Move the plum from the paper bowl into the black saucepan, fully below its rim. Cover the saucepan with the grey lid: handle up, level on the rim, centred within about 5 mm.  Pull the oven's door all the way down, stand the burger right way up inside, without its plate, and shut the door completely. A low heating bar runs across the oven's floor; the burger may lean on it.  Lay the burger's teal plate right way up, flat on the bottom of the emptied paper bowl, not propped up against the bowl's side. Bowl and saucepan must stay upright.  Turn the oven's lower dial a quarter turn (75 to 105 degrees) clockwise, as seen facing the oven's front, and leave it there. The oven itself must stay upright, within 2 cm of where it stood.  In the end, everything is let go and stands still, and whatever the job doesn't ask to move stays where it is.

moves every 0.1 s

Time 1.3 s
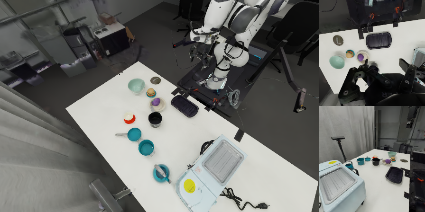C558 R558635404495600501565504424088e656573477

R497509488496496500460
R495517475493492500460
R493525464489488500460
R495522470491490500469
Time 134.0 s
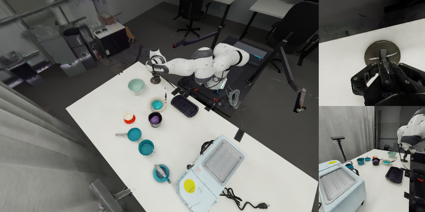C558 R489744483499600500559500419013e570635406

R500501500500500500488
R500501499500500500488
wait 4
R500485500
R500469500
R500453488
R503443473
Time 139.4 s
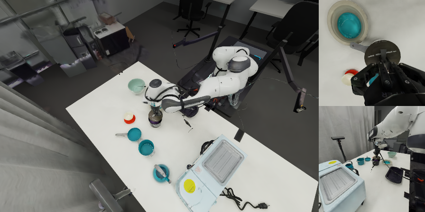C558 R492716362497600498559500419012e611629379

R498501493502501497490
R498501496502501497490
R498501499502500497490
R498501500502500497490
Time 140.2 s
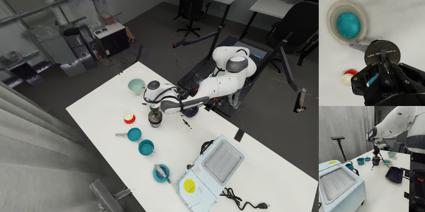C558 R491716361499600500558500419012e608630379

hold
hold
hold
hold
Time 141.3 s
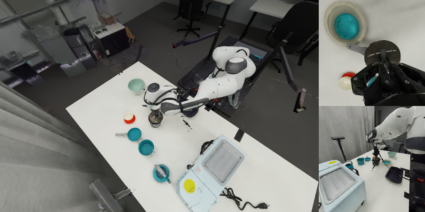C558 R493720360501600501559500419012e608631379

R494513500
R493511499498501502490
R492511498498501502490
R492511497497501503490
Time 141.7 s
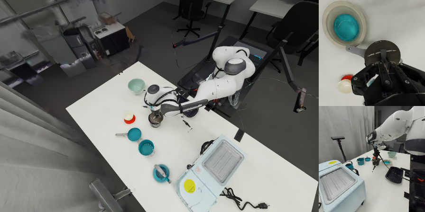C558 R493723361502600502559501419012e608632379

R492508496497500503490
R492506496497500503490
R492504497498500503490
R493504497498500503490
R493504497498500502490
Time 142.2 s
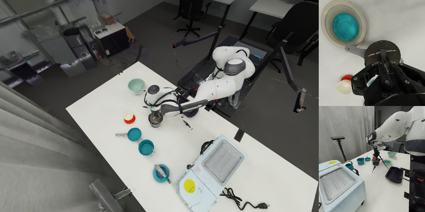C558 R493724361502600502558501419012e608633379

R493504497498500502490
R494504498
R495503498
R497503499
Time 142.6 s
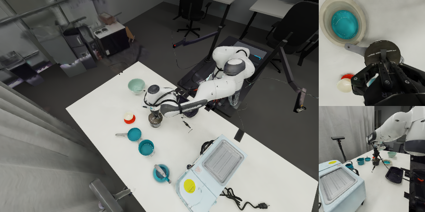C558 R491724360500600500558500419012e607633379

R498503500
R499503500
R500503501
R500502501
R500502501
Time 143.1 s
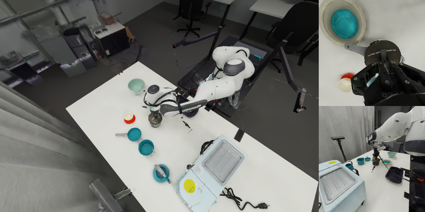C558 R491724360500600500558500418012e607633379

R500502501500499500540
R500502501500499500540
R500501501500499500540
R501501502500499500540
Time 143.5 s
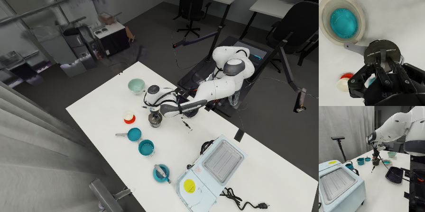C558 R491725360500600500558500419036e607633379

R501477503500499500540
R501452502500500500540
R502429502500500500539
R506411500500500499531
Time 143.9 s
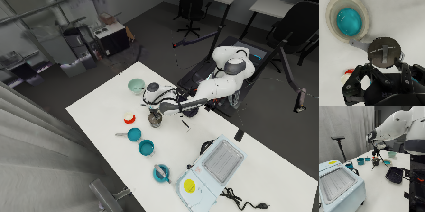C558 R488717361497600501559503419070e607632379

R511427499499500497522
R514449498499501496514
R515473500499501496505
R514486502500502496500
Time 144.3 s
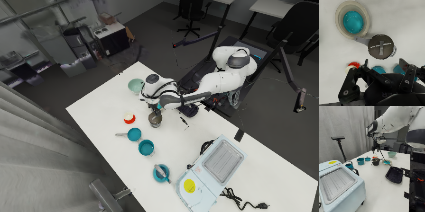C558 R488704360497600499559501420088e608626381

R513490503501502497500
R513490503501502497500
R511490501500502497500
R509490500
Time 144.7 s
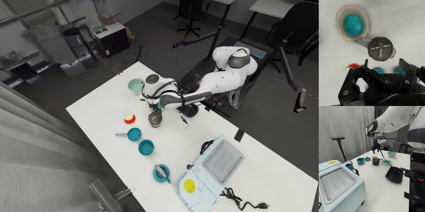C558 R490703360499600501559501419088e608625381

R506491500
R503494501
R502498501
hold
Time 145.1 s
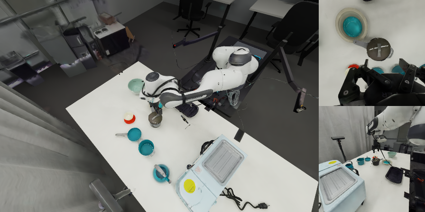C558 R491700360500600499558499419088e609623381

R500503501
R499503500
R498502500
R498502500
R498502500
R498502500
R498502500
R498502500
R498502500
R498502500
R498502500
R498501500
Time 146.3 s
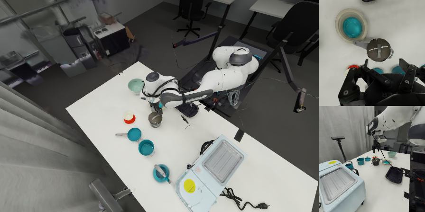C558 R492701360500600499558499418088e609623381

R498501499
R498500499
R498500499
R498499499
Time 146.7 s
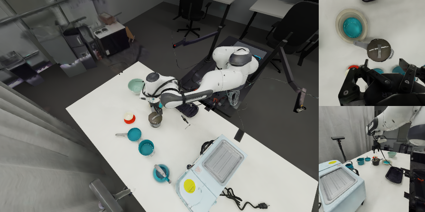C558 R492701361500600500558500418088e609623381

R498499499
R498499499
R498500499
R499500499
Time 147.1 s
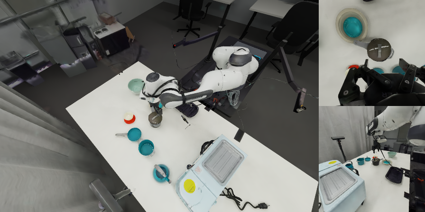C558 R491701360500600500558500418088e609623381

hold
hold
hold
hold
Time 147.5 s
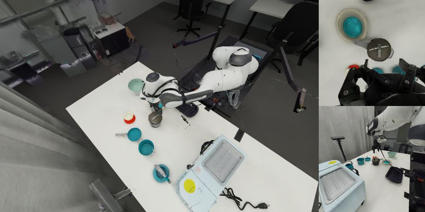C558 R491701360500600500558500419088e609623381

done
